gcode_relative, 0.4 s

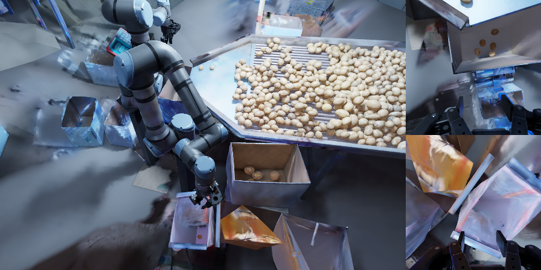R -166 -570 85, 0 1 -100, -98 20 0, 58. L 437 404 130, 0 0 -100, -93 -38 0, 67. Camera -490 -894 1203, 41 43 -80, 72 -70 0

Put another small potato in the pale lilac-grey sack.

T1 G91 G1 X117.9 Y-3.4 Z3.6 A-0.1 B0.0 C13.7 S47.9
T2 G91 G1 X-0.4 Y-0.5 Z-0.3 A0.0 B0.0 C0.0 S66.1
